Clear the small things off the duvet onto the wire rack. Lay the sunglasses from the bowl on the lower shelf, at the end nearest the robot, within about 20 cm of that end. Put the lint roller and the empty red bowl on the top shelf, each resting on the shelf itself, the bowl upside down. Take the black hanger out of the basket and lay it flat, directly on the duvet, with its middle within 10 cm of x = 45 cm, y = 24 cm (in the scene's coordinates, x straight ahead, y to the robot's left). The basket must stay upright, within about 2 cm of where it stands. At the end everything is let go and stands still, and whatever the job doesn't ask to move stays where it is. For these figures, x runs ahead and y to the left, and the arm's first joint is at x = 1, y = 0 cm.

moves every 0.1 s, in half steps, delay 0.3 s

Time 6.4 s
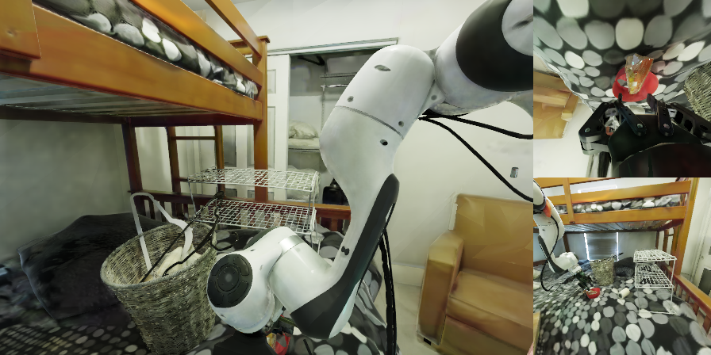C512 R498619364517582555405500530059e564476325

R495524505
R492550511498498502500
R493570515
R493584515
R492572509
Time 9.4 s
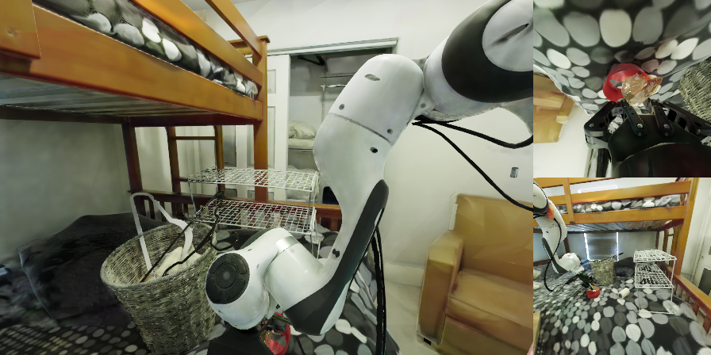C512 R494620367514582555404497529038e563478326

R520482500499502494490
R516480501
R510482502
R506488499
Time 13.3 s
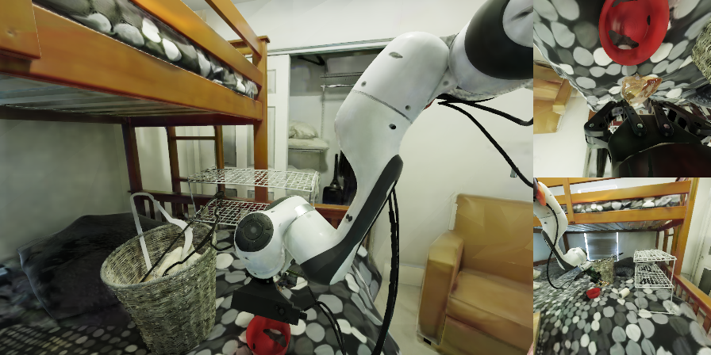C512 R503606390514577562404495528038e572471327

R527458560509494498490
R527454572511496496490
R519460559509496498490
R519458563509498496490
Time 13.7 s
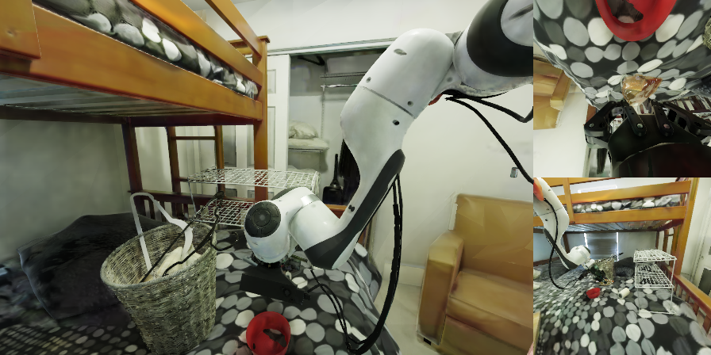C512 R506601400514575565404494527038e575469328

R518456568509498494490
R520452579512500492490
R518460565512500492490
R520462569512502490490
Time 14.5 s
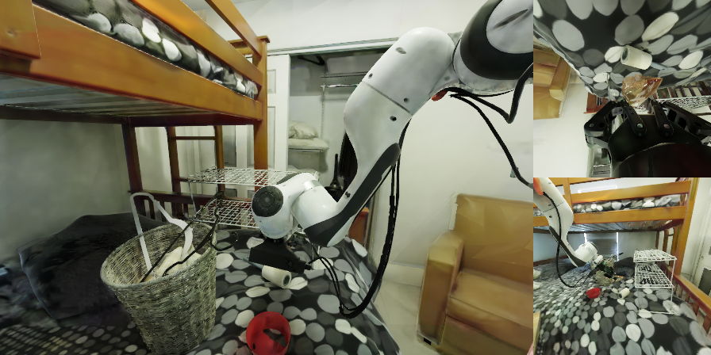C512 R512591420518567572405493531038e577469330

R511474580513508486490
R513468590515512485490
R509476573513508486490
R508476575513510486490
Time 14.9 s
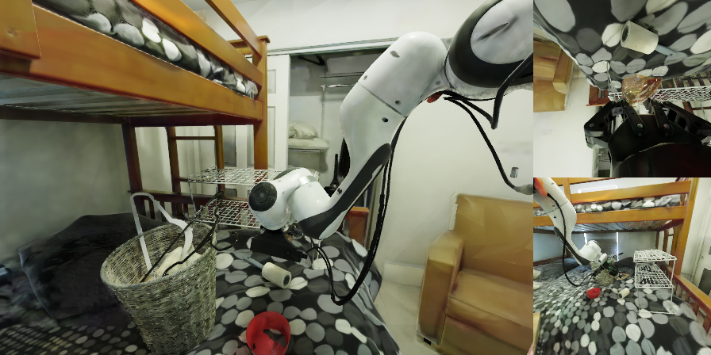C512 R515586430525562575407494535038e576471332

R509476579513514484490
R511470590516518483490
R507476573513514486490
R506484576511514486490
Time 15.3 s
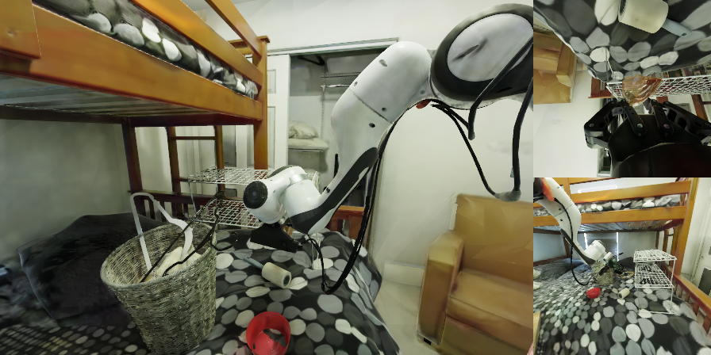C512 R517582441533555577409496541038e573475335

R509488579511514486490
R512488586511516486490
R515500590507514487490
R514512586504510491490
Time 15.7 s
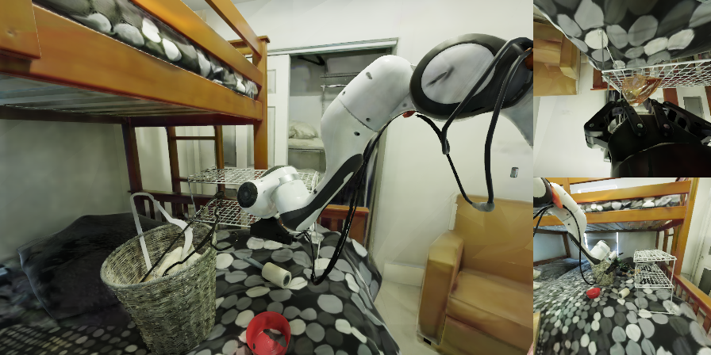C512 R519578452541547578412497548038e569480339

R513518572500506492490
R513522561499504494490
R510522553
R506520544
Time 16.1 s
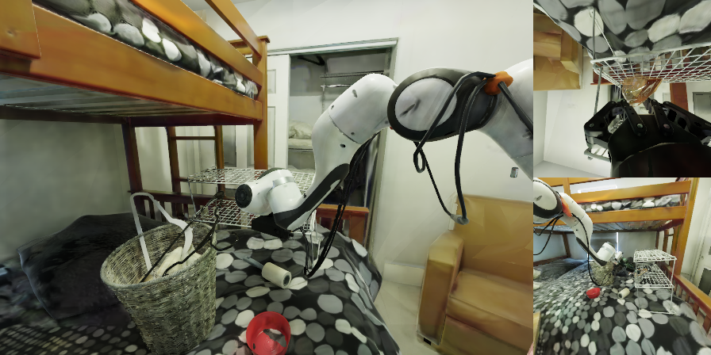C512 R522578464548541578415498553038e566488344

R503518535
R500516531
R501514527494498499490
R501514527494496499490
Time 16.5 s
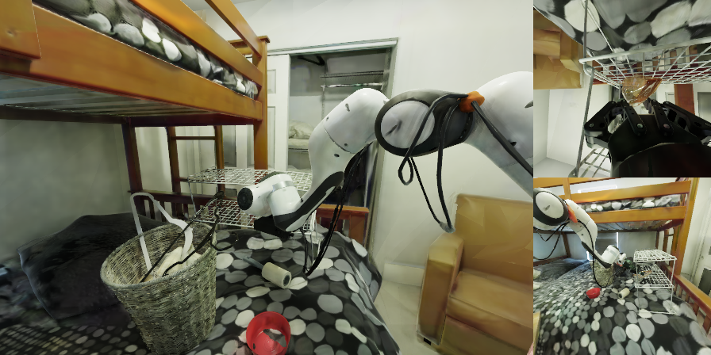C512 R524581471550540577417498555038e564493348

R501514525494496499490
R501514525494498499490
R500512520
R499510514
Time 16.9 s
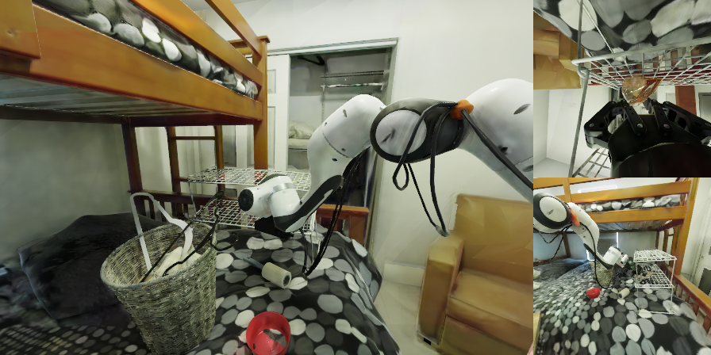C512 R525583474550540577417498555038e564496350

R498510510
R497508507494496499529
R497506506494496499529
R499504506494498497529
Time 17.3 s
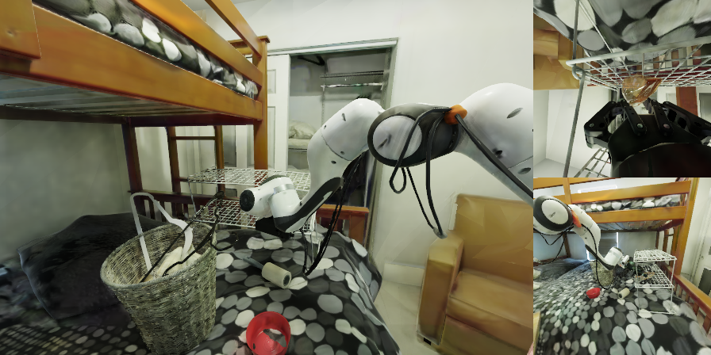C512 R525584476550540577417498555038e564498351

R501504506496498497521
R501504504496498499513
R499504504
hold
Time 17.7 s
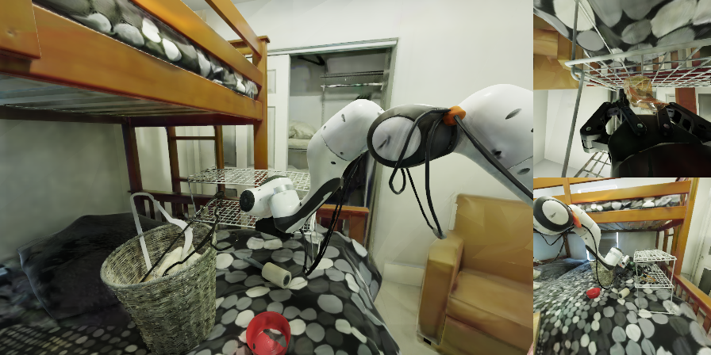C512 R525584477550540577416499555058e564498351

hold
hold
hold
hold
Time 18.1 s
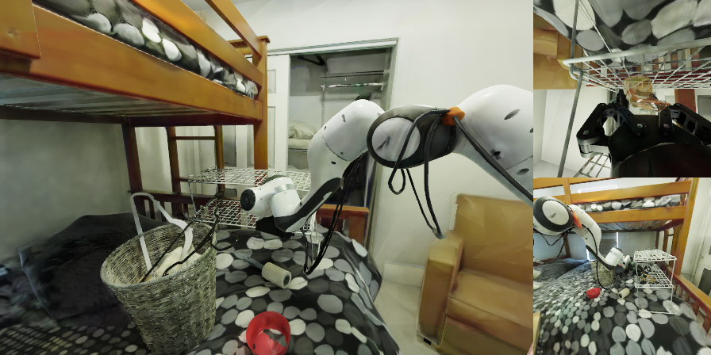C512 R525585477550541577416500554067e564498352

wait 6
R484488475
R470476452
R458462431
R470458435
R473458426
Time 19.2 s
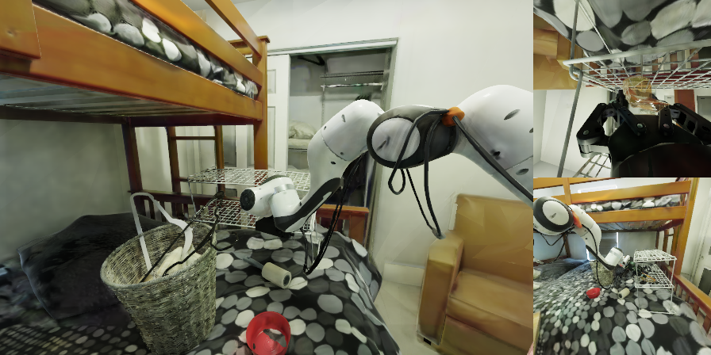C512 R524585477549541577416500554067e564498351

R477464418
R474468410
R484472422
R485478418495498495500
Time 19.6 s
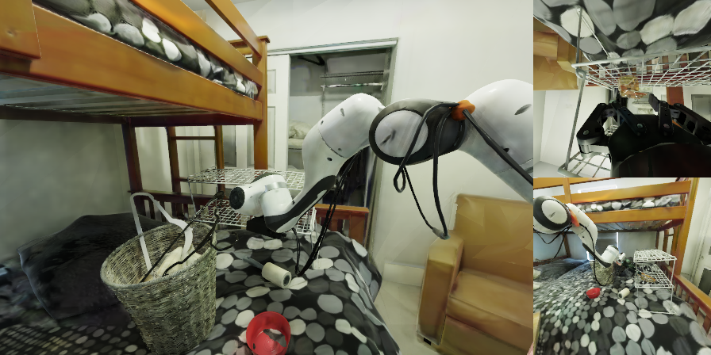C512 R515581469548542577415499553067e562496347

R483484415491494496500
R486486414487492495500
R493492421477484492506
R501500433469476490506
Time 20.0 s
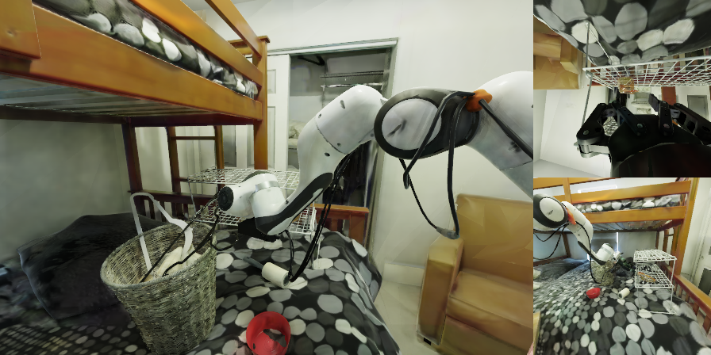C512 R509580459547543577415501552067e560493343

R508508445461470491508
R514512450457468490500
R517516454457466492506
R517518454457464492500
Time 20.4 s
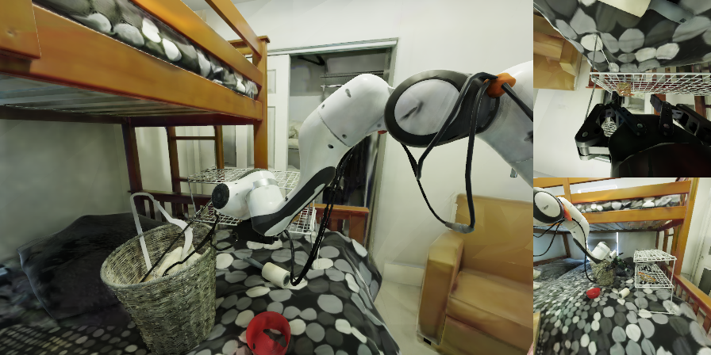C512 R504581450542550576411509544073e562489340

R515524454459464492506
R515528452459462492500
R515532454458462494500
R516534456460460495500
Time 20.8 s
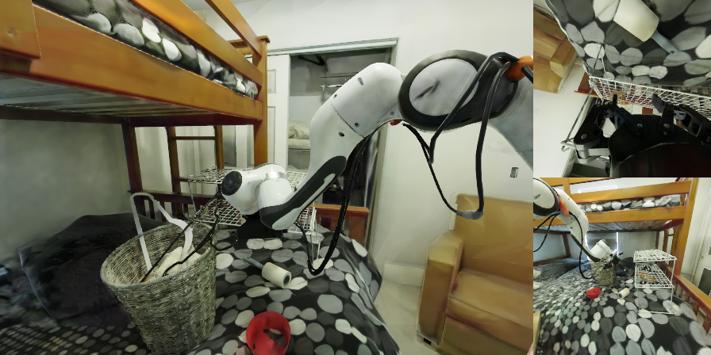C512 R502585446532564570405520525079e567484341

R518538459462460495500
R520540461462458497500
R522546461464458497506
R521548463464456499506
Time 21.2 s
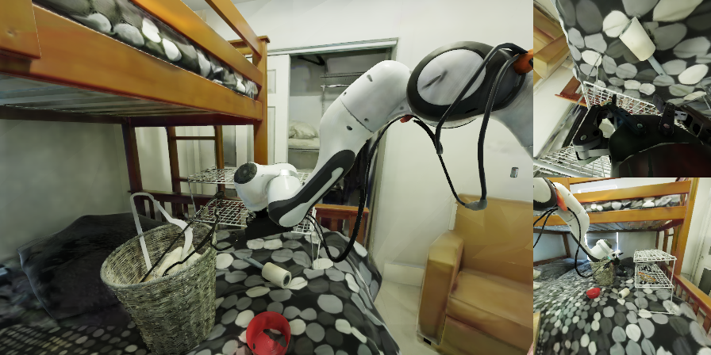C512 R502591441521577560403525502082e572481343

R522552468465456500505
R520556469467456502500
R517564473467454502500
R517572475469454504500
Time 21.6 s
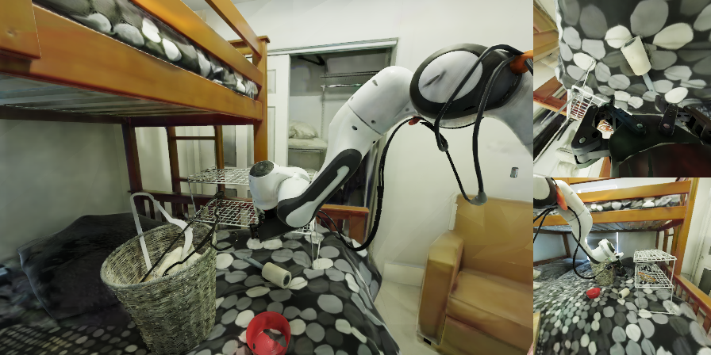C512 R502598438509587548406523476088e577481347

R514574478470456507500
R514568480474462507500
R512560482478466506500
R507540483485478503500
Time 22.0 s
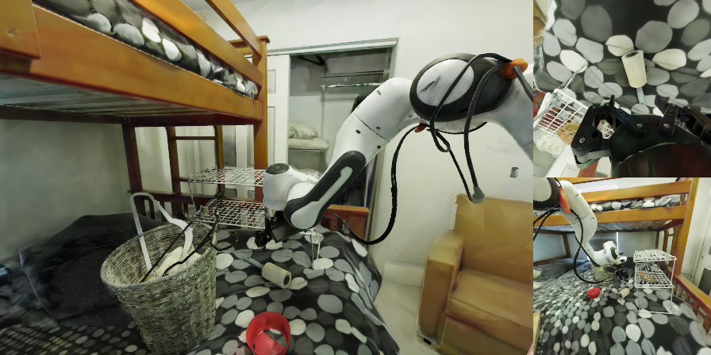C512 R504607436499594534413516452088e583483353

R503530484487482504500
R498524487489484504500
R498522489489484504500
R501524492491486502500
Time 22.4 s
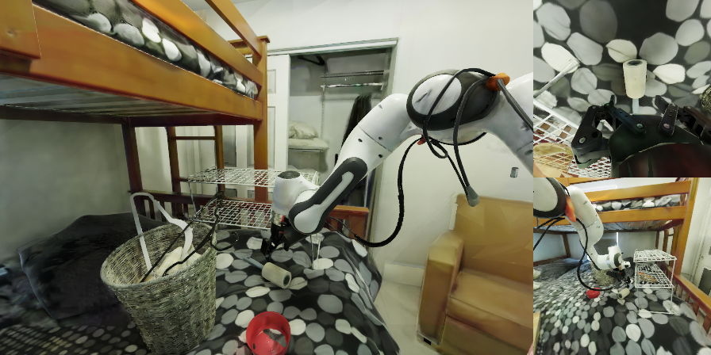C512 R506615435491597523421508439088e587488360

R503524493491486502500
R501526492491486502500
R501524492491488502500
R501518494493490503500
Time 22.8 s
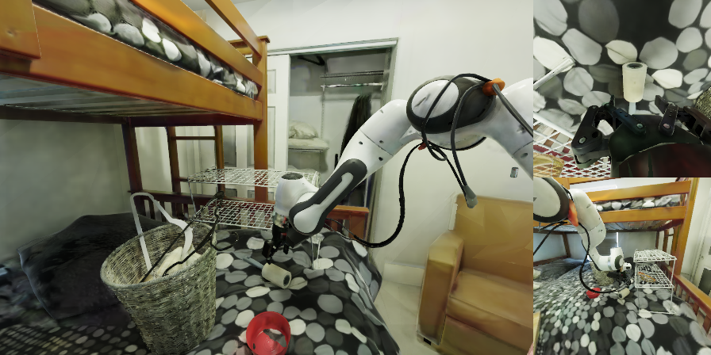C512 R507618435488598518426504433088e590490363

R501512494496494501500
R500506492
R498504491
R498502489
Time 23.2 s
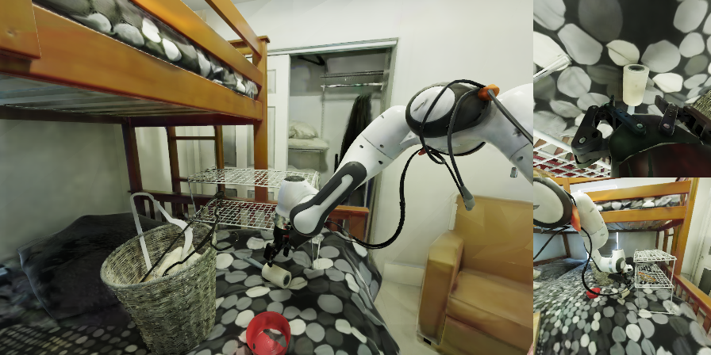C512 R507621435486598515430501429088e591492365

R500502492
R501502492
R503502494
R505502495
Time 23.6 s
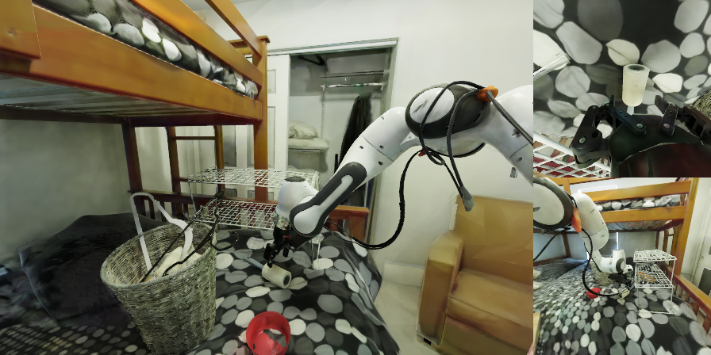C512 R507621435485598514431500428088e592493365

R505500495
R505500497
R505500497
R503500494
R503500496
R503498496
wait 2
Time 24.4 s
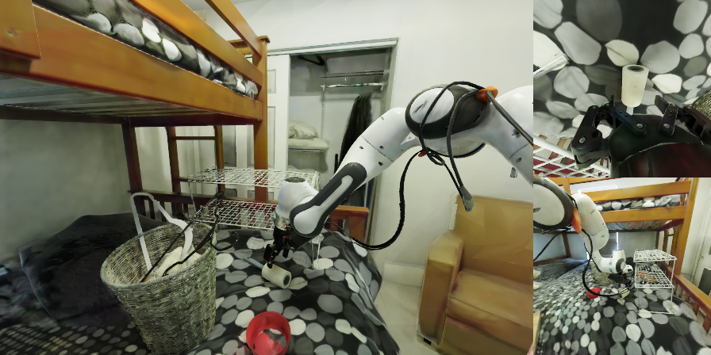C512 R506622434485598514431500428088e592493365

hold
hold
hold
hold
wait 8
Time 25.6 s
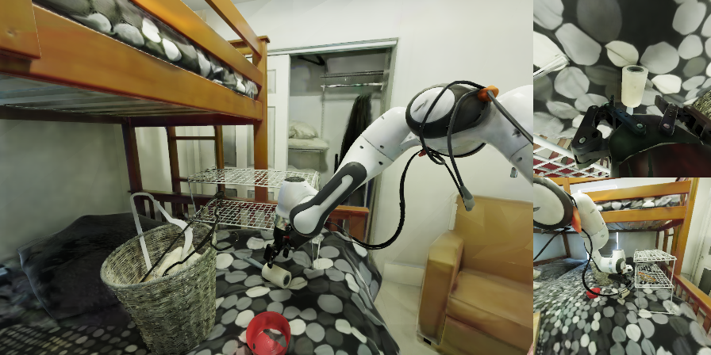C512 R507622434486598513431500428088e592493365

hold
R495520503
R489540506
R486558508
R484572509
R479578514
R474578519
R473564523
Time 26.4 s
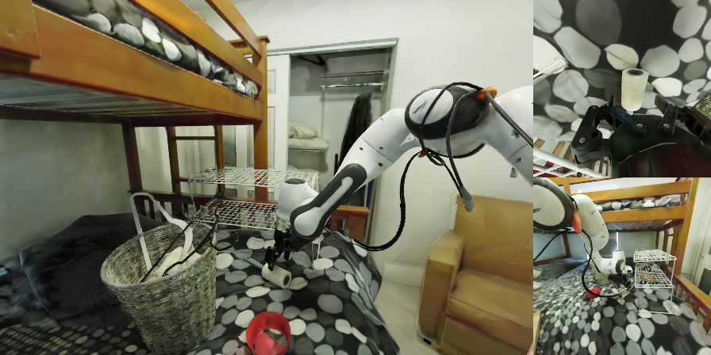C512 R508625432487598512431500428088e591494366

R473552523506500503500
R475536524506500503500
R477528524506500503500
R479522523507498503500
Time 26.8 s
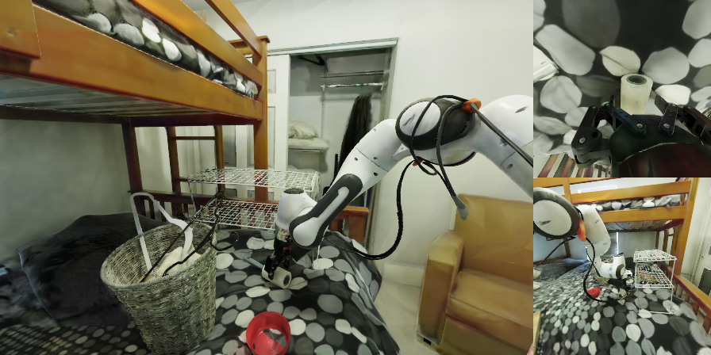C512 R508633432487599511431499428088e589499368

R482520521507498503500
R482520519508498501460
R483520517506498501460
R483518517506498501460
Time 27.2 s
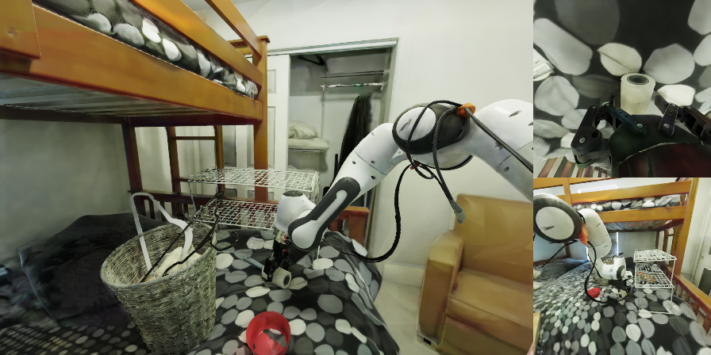C512 R507635433487599510430498428088e588501369

R483518517506498501460
R485518515506500503460
R488516512504500503460
R490516508502502502460
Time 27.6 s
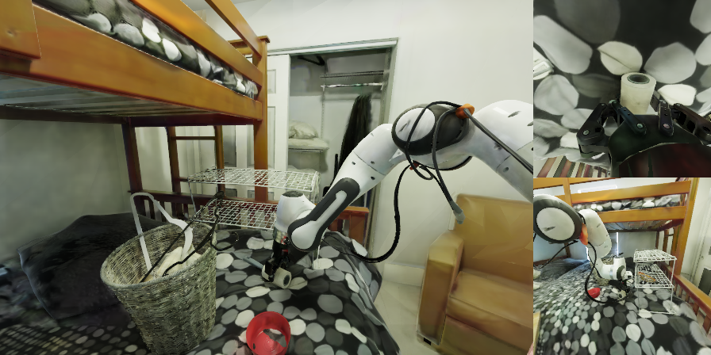C512 R506635433487598511431499428064e588501369

R492514509502502502460
R492514509
R492514509
R493514507
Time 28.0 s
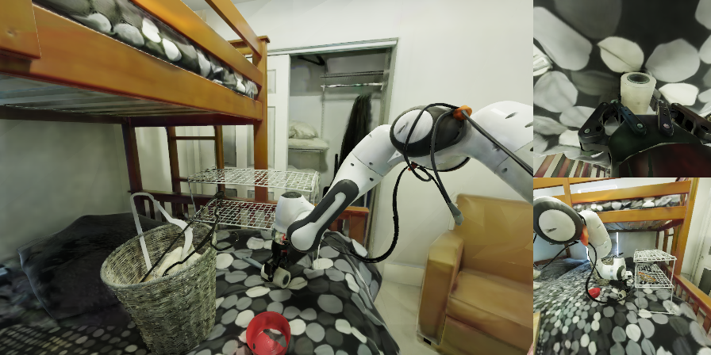C512 R505635434487598513432500427062e587502369

R493514507
R492484509
R492454509
R492424509
R495398505
R503412496
R512436490
R518464481494500497490
R521482477493500497490
